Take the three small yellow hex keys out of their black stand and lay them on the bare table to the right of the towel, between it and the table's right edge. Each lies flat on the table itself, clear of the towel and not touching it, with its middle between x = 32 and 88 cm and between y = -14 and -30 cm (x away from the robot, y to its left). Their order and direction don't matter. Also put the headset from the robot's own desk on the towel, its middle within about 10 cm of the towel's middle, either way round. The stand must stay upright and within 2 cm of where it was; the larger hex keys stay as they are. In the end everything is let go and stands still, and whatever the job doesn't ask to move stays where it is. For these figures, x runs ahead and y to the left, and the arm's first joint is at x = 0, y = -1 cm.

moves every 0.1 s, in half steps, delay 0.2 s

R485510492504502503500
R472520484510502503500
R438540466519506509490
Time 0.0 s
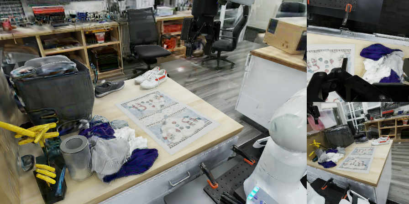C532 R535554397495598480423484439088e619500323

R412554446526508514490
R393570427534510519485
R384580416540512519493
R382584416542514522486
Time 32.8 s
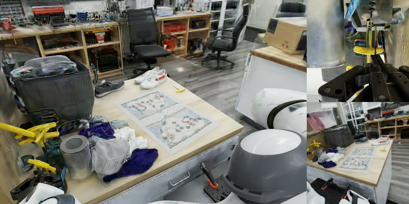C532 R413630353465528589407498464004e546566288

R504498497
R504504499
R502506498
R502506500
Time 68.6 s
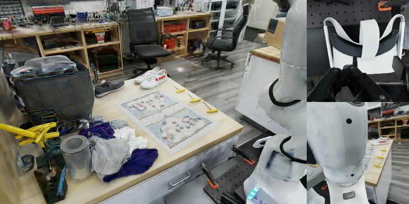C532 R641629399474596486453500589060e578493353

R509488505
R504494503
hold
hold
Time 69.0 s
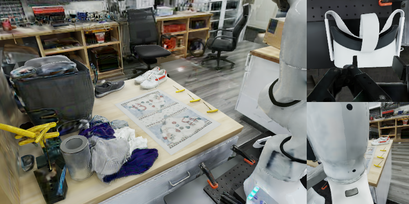C532 R644627400477597488452500587060e578494352

hold
R496502497
R496502497
R496502497
R496502497
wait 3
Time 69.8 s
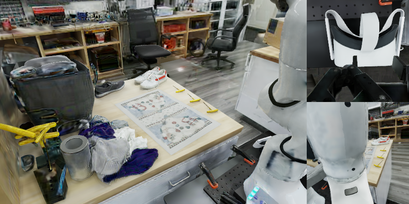C532 R644627400477597488451500587060e577494352

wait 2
R498518498
R495534495500502500500
R489562491
R483582492
R478590495
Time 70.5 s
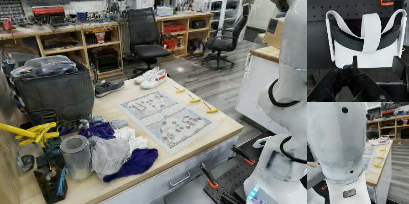C532 R643629399478597488452500588060e579493353

R476590501
R479574507499502504495
R483558510501504504495
R488538513
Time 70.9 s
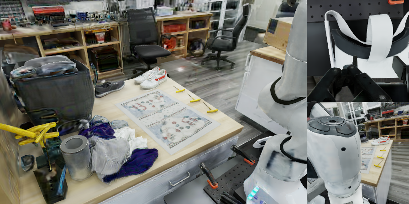C532 R641641396479597487451501587059e586492356

R492524513
R496514514
R498510512
R498508512
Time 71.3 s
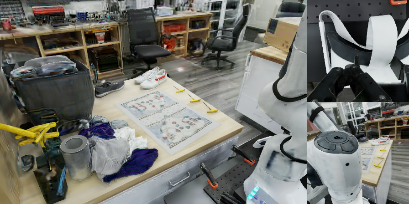C532 R640645396478597487451500587055e591492358

R498508512
R499506510
R499504508
R501502504
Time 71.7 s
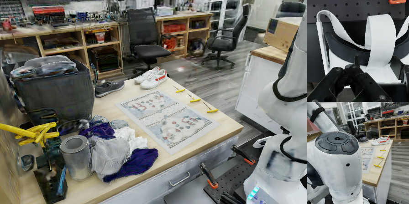C532 R639645397478597488452500588055e592492358

R503500504
R504500503
hold
hold
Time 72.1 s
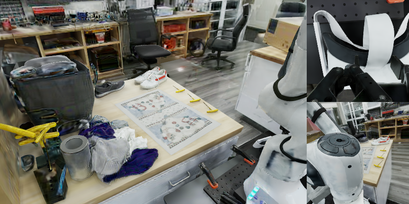C532 R639646397477597488453500588055e593492359

hold
hold
hold
R500498498498500500460
R500498498498500500460
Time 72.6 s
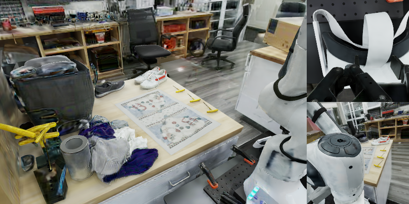C532 R640646398477597488453500588055e593492359

R500498498498500500460
R500498498500498500460
R500498498500498500468
R500498498500498500469
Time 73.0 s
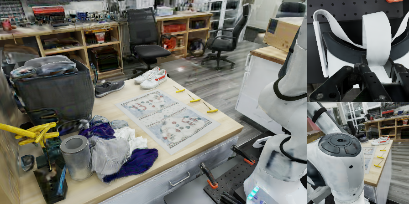C532 R640646398477597488453500588032e593492359

R500498498500498500469
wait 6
R500480500
R499460504
R494430511
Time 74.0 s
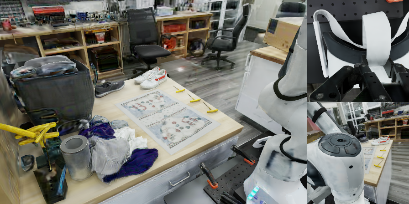C532 R639646398477597488453500588032e593492359

R493404521
R488396529
R483396534503502494490
R484424528504504497490
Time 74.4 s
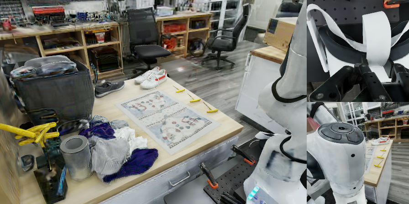C532 R639639398476596486451501587032e586492356

R485450522504506497490
R488474515504508501490
R488486513504508503490
R490490513504508503490
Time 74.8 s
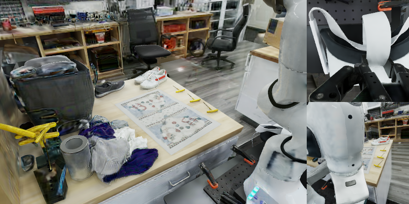C532 R638629401479597485449502586032e575494351

R490492513504508503490
R492492511504506503490
R495492507
R497492506
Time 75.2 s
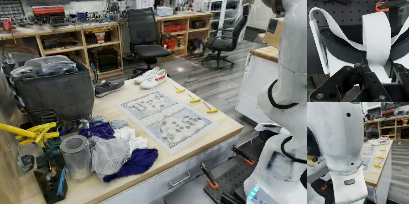C532 R637629401478597486451501587032e574495351

R499494504
R502496502
hold
hold
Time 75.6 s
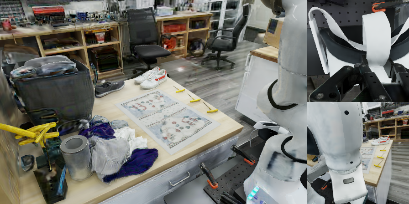C532 R636628402477597488452500588032e573495350

hold
hold
R487496506
R472492512
R444480527
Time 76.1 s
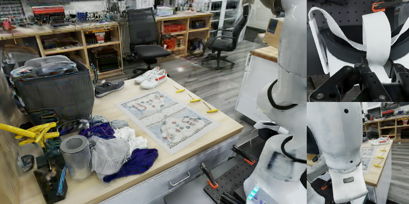C532 R636627402477597488452500588032e573495349

R423470536
R397460547
R382454551499500494490
R374452554499500492490
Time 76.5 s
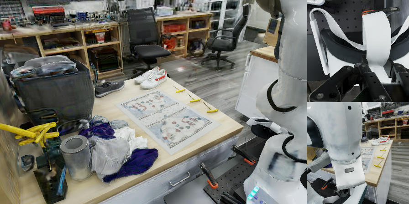C532 R628625407474596488453498588032e570496345

R374452554499500492490
R373458558499500492490
R375466564499500492490
R373478574
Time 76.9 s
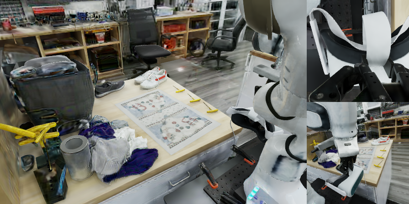C532 R607617416475596488452498588032e562501335

R370488582
R367500591
R366510601e547460573
R364518611e564450599
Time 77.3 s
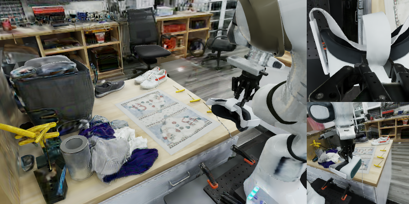C532 R584612427479597488451500587032e560503331

R361524619499500504490
R357526624499500508490
R356524626499500508490
R360522629499500508490
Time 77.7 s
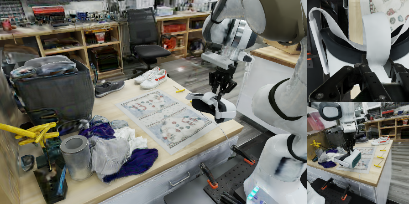C532 R563613441481597488451501587032e565499341

R373522621497500508490
R396508603500500512490
R390496603503500521490
R401490590505502527490
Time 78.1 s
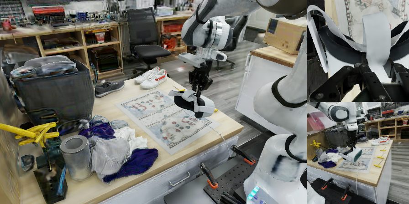C532 R549618452487598486451506587032e575495358

R377502595501502526490
R369528590499500524490e600576675
R363550589500498518490
R379564575500498514490
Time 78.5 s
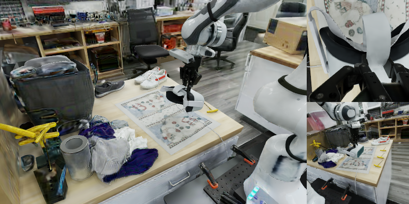C532 R538617464484598488451503587032e598497379

R399570563501500510490
R425562553501500510490
R442550545503500508490
R457530535505498509490
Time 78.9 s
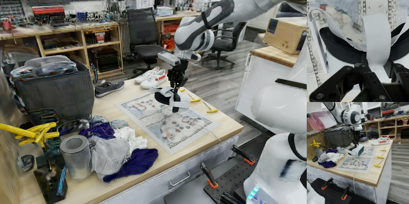C532 R525625472481597486451503587032e603506397

R466516526505498507490
R471506520507498505490
R474502517507498505490
R474502513507498505490
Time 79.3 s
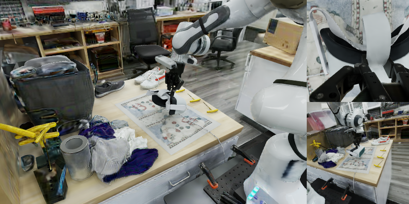C532 R522630476480597484451504587032e603511404

R474504511505498505490
R477504509505498505490
R483504506
R491502505
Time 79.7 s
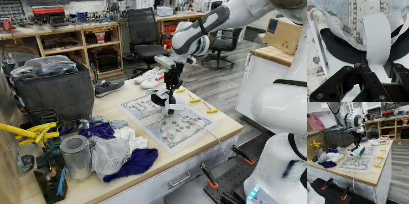C532 R520630477479597486451502587032e603512404

hold
hold
hold
hold
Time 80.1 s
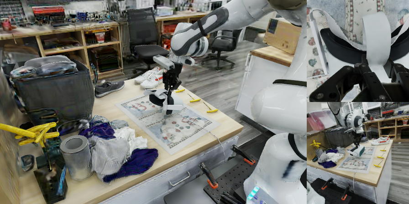C532 R519630477478597487450500587032e603513405

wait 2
R502508498
R502516498
R502526498
R502532498
R503534496
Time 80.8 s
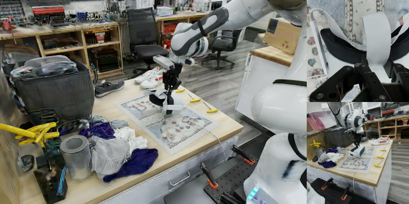C532 R518631478478597487450500587032e603513406

R503534496
R501528496
R499524494
R499518494
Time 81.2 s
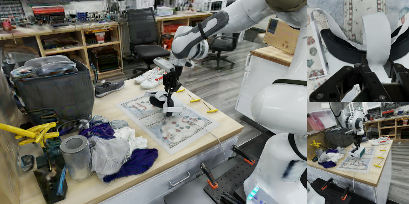C532 R519634478477596487450500587032e604515408

R501514494
R503510496500502498527
R503510496500502498527
R506490497500500498527
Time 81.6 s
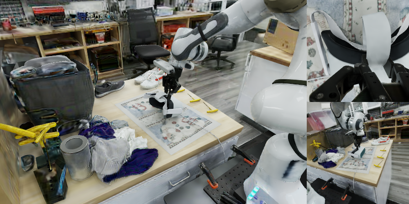C532 R518636478477596487450500587032e603516408

R512470498499500496519
R524432503499500496509
R532398504
R538376499
